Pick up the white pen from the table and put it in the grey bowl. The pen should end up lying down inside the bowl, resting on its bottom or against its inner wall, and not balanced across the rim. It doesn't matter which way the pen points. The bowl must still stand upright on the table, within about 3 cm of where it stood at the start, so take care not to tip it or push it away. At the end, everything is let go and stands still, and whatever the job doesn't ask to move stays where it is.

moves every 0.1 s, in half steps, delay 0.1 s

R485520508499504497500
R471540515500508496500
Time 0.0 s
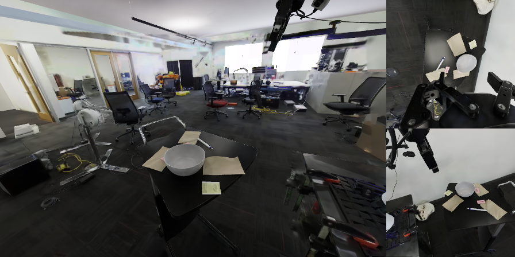C525 R566494383468594490455476414087e668434301

R455560525502512492500
R441574530501514489500
R436578531501516489500
R448558524500512491500
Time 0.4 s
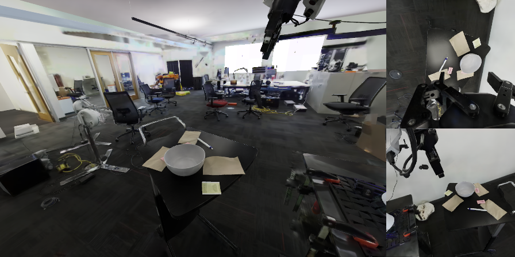C525 R561502386470595492450478416087e664433303

R448556524499512493500
R448556524499514493500
R440560529499516493500
R449546522501512494500
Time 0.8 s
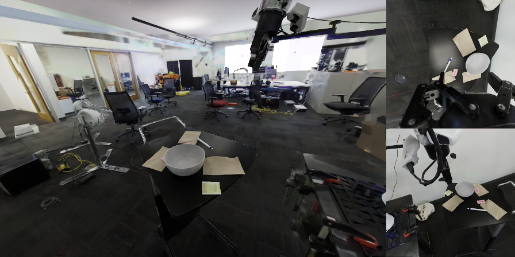C525 R555512390475597494444480419087e655431308

R444550524499512493500
R440552527499514493500
R436560531499516493500
R445546527499512493500
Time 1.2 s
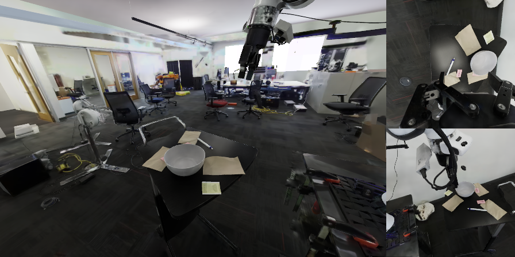C525 R549521393478597496439483423087e646430312

R442552528499512493500
R440554529499514493500
R433562532499516493500
R446550525501514494500
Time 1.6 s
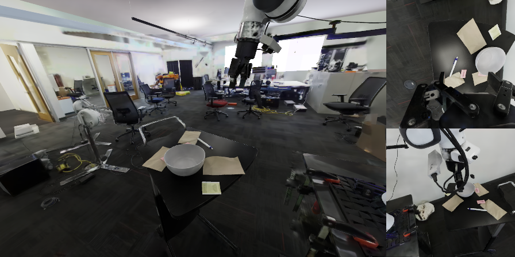C525 R543530396482598497434486426087e636431317

R442554528501514494500
R441558530501514494500
R436564531499516493500
R446552525498512495500
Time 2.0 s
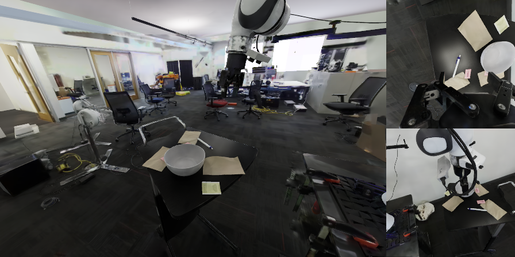C525 R537539400486599498429489430087e627433321

R442556528499514493500
R441560530501514494500
R436568531502516492500
R446554525501512494500
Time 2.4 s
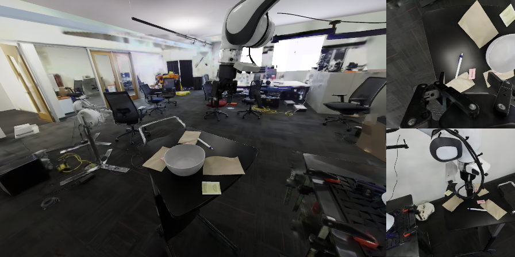C525 R531548403490599499425492434087e617437326

R443560526499514493500
R442564528499514493500
R438572532499516493500
R448556526500514496500
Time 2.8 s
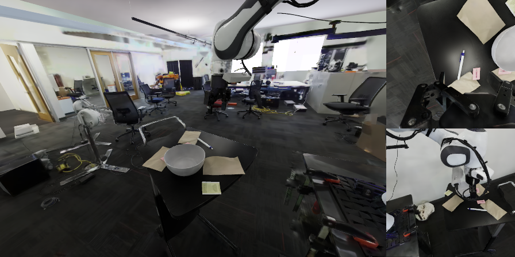C525 R525558406494600499421495439087e607442330

R446562525501514494500
R446566525501514494500
R446566525501514494500
R451560523500514496500
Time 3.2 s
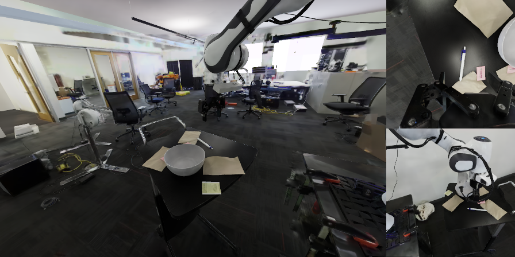C525 R520567409498600500418498443087e598449334

R457556519499510497500
R464546516498508499500
R467536513
R472528511
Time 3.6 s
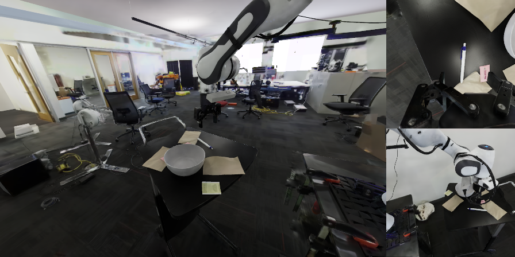C525 R516576411501600500416501446087e592455336

R475522510
R479520507
R480518506
R482520505
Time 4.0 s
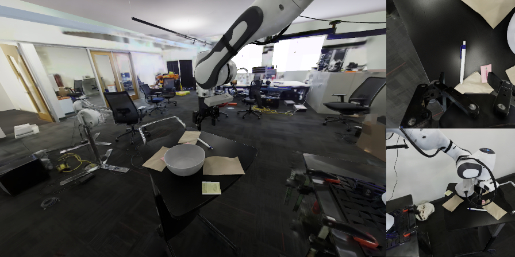C525 R514580412501600500415501447087e589458337

R482520505
R485514504
R487508505
R487504505
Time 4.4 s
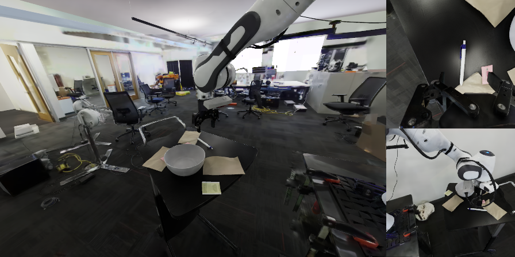C525 R513582412501600500415501447087e588460338

R487500505
R488500503
R489500504
R495502502
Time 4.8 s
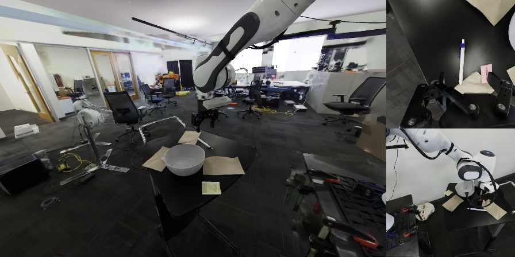C525 R512582413500600500415500447087e588460338

hold
hold
hold
hold
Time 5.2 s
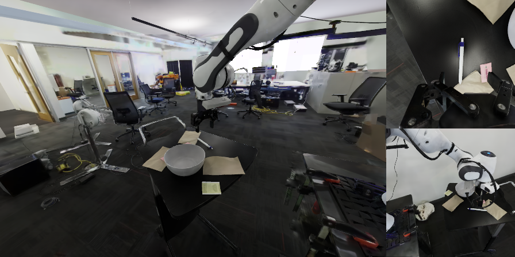C525 R512583413500600500414500448087e588461339

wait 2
R498524499501500498476
R496548500501500498476
R495546502501500498480
R494556504502500501461
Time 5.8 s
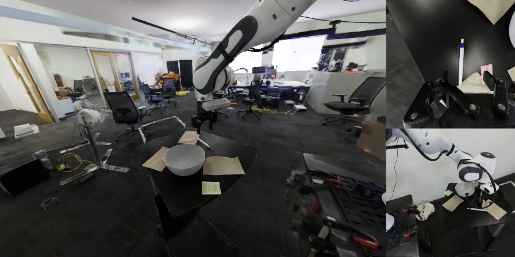C525 R512586412500600499414500448069e587462339

R495552506502500501471
R495548506502498501471
R497542505502498501482
R496534505502498501491
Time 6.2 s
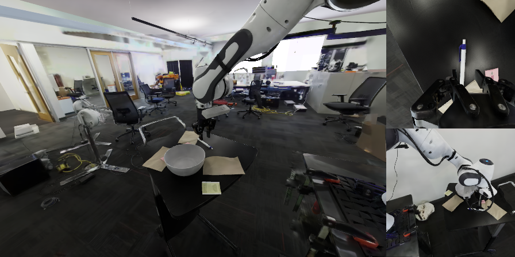C525 R511593412501600500414500448039e584466341

R496528505
R496522505
R496520505
R497514505
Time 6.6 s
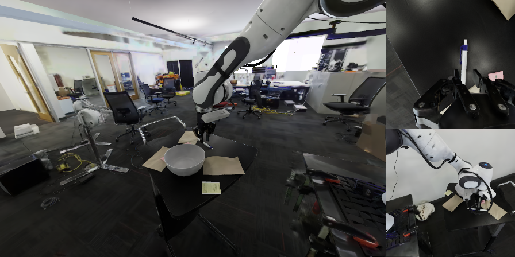C525 R511598412501600500414501449034e583469341

R498512504
R498512504
R498512504
R498510504
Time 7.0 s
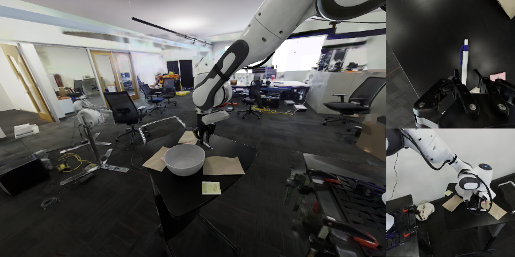C525 R511600413501600500414501449034e583470342

R498508504
R498504504
R498502504
hold
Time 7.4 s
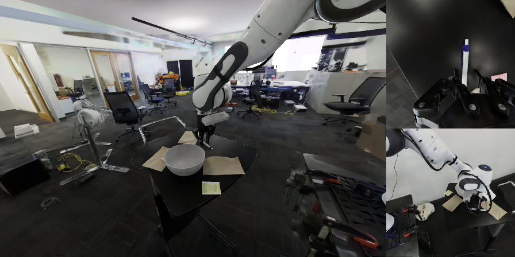C525 R511601413501600500414501449034e582470342

hold
hold
hold
hold
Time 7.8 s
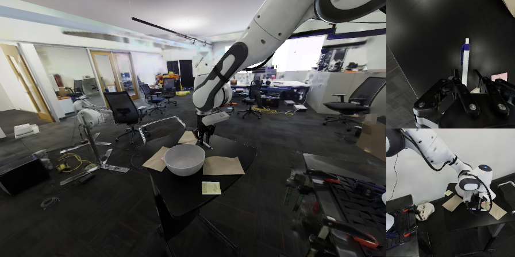C525 R511601413500600501415500448034e582470342

hold
R500500500500500500465
R500500500500500500465
R500500500500500500468
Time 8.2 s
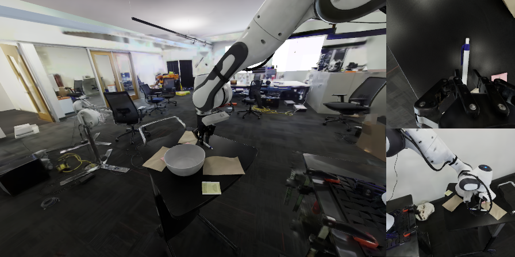C525 R511601413500600500415500448026e582470342

R500500500500500500479
R500500500500500500488
R500500500500500500490
R500500500500500500490
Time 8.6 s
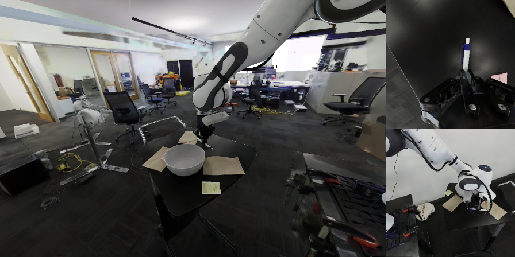C525 R511601413500600501415500448009e582470342

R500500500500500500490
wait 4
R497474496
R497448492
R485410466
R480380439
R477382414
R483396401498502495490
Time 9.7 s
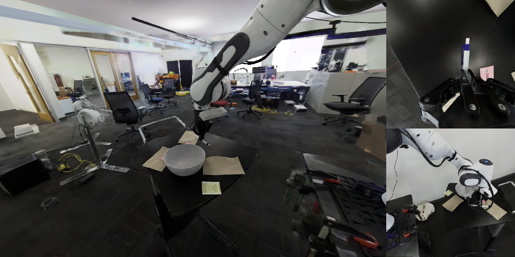C525 R506592411497600501415498447009e584467340

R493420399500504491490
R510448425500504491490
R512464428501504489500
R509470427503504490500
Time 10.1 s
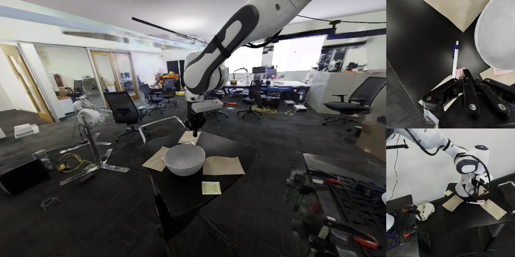C525 R498581398496600499416496446000e585460333

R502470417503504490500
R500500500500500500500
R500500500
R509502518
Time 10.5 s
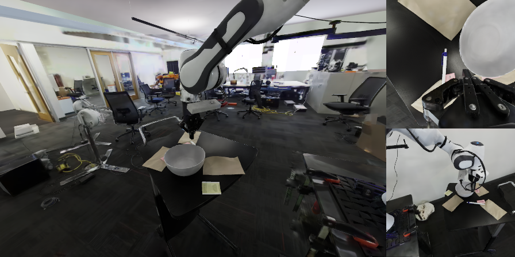C525 R495579391496600499416496446000e585459330

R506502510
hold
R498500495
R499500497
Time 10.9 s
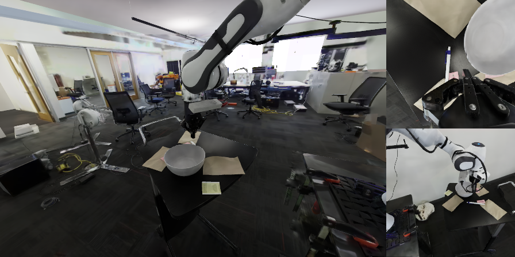C525 R496579393496600499416496446000e586459331

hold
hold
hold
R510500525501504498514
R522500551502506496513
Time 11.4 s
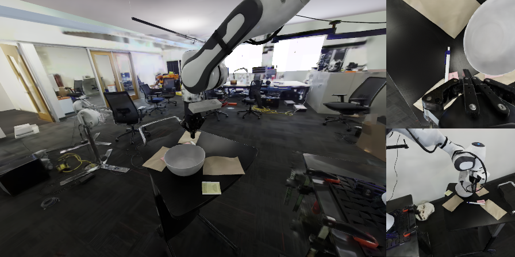C525 R496579393496600499416496446001e585459331

R527528560501510494528
R528556558502510492519
R522564542500508491517
R512572526501506494511
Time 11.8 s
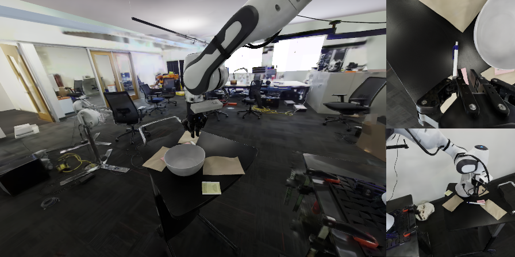C525 R499583400497600500414498450027e585461334

R501566516502506496500
R499558511502506496500
R497548510502506496500
R497536510502506496500
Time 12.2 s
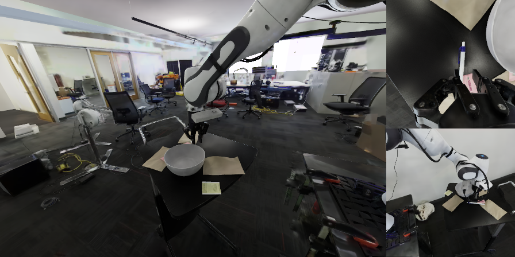C525 R501593401500600499413499451033e581467336

R497528510
R498522508
R500520509
R501514507
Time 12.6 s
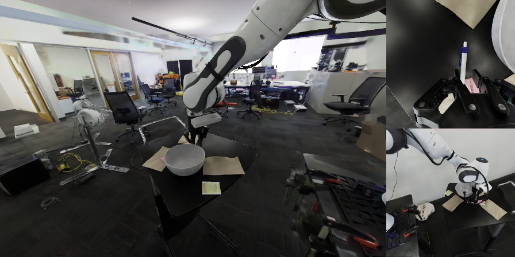C525 R500598401501600499413500452033e579471337

R501514507
R501512507
R499512506
R499510506
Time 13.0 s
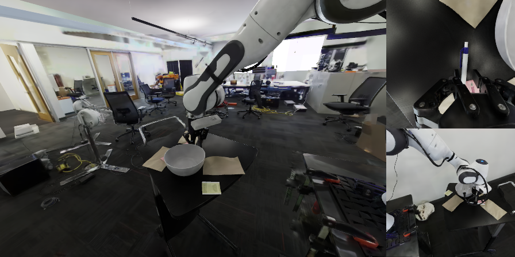C525 R500600402501600500412501452033e578472337

R500506504
R500504504
R500500504
R500500504
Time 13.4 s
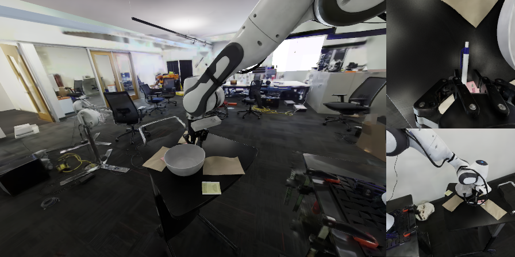C525 R500602402501600500412501452033e578473337

R500500504
R502500505
R503500504
hold
hold
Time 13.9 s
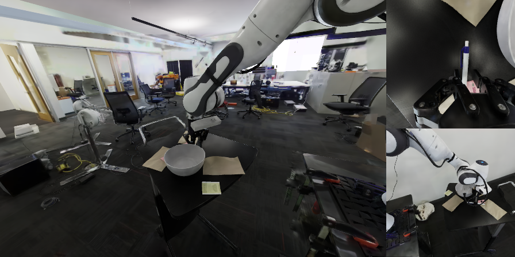C525 R500601402501600500412501453033e578473337

hold
hold
R500500500502498501466
R500500500502498501466
R501500498500498500470
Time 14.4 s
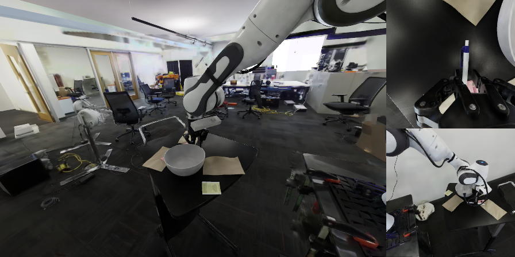C525 R500601403501600500411501453025e578473337

R504500497500498500480
R504500497500498500490
R504500497500498500490
R504500497500498500490
R504500497
R504500497
R504500497
R504500497
R504500497
